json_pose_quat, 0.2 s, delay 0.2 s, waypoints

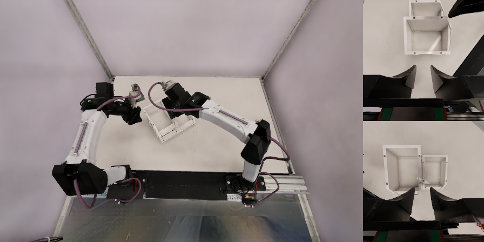R 308 69 198, 56 39 -73, 58 -82 0, 45. L 274 244 199, 40 -59 -70, -82 -57 1, 44. Camera -122 17 842, 50 2 -87, 2 -100 -1
{"right": {"position": [0.308, 0.069, 0.198], "rotation": [0.111, -0.887, -0.281, -0.349], "gripper": 0.045}, "left": {"position": [0.274, 0.244, 0.199], "rotation": [0.185, 0.819, -0.425, 0.339], "gripper": 0.044}}

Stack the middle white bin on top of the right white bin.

{"right": {"position": [0.349, 0.014, 0.201], "rotation": [0.112, -0.888, -0.285, -0.343], "gripper": 0.044}, "left": {"rotation": [0.182, 0.823, -0.421, 0.335]}}
